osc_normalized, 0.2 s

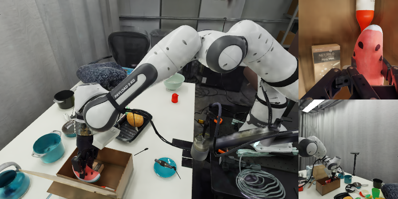R 682 385 71, -1 42 -91, 5 91 42, 43. Camera 352 686 686, 20 -79 -58, -97 -25 0

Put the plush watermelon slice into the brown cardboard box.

[0.001, 0.001, -0.025, 0.000, 0.000, 0.000, 0.93]
